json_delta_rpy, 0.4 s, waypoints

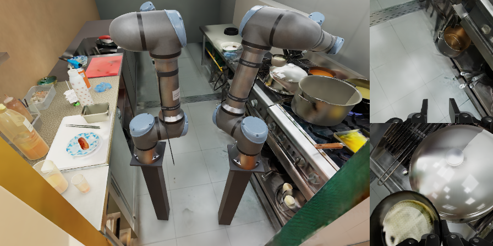R 617 -572 258, 46 -2 -89, -49 -84 -23, 6. L 609 184 302, 34 -33 -88, -28 -93 24, 29. Camera -593 0 800, 72 7 -69, 7 -100 -2

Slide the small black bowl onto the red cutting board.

{"right": {"position": {"x": 69.7, "y": 207.7, "z": 2.1}, "rotation": {"roll": -0.4, "pitch": 0.1, "yaw": 13.4}, "grip": 0.00}, "left": {"position": {"x": -0.2, "y": -0.1, "z": -0.2}}}
